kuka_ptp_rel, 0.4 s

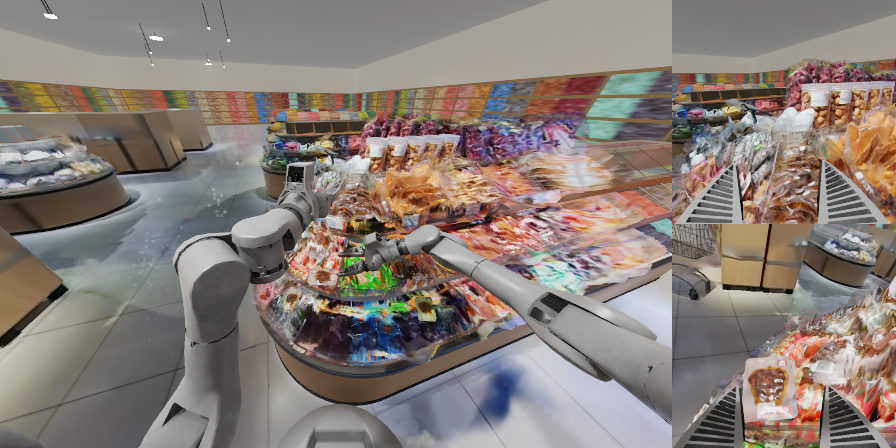R joints -14 -42 -46 -81 19 -3 55, 591 0 1010, 20 82 -53, 97 -10 22, 79. L joints 42 4 16 -157 -31 77 32, 591 56 1337, 97 -23 -10, -23 -97 0, 78. Base. Camera 53 25 1551, 84 -1 -55, 0 -100 1

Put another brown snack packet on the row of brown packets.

R: PTP_REL {A1 1.29, A2 1.68, A3 -1.05, A4 3.42, A5 -0.81, A6 2.16, A7 1.51}
R: GRIP(79.8)
L: GRIP(79.6)
